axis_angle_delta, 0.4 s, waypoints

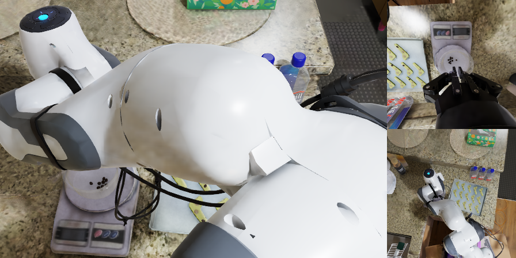R 579 185 102, -2 -1 -100, 47 88 -2, 13. Camera 90 180 812, 55 -24 -80, -37 -93 2

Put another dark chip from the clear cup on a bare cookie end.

position: -0.7 1.2 -5.6; rotation: 0.06 -0.10 0.99 3.7; gripper: 1.3
